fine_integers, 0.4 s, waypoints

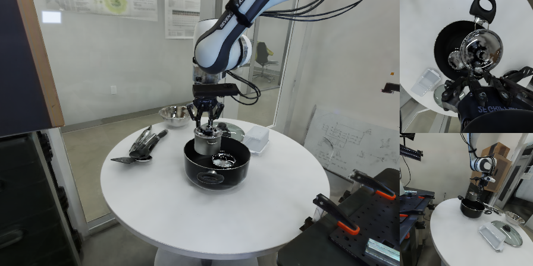R 616 152 188, 0 0 -100, 38 93 0, 29. Camera 36 571 519, 74 -51 -44, -56 -83 3
61615,15182,18767,-6059,-30791,-47,2928

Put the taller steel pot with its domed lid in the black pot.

62065,15626,11794,-5632,-31106,-141,0
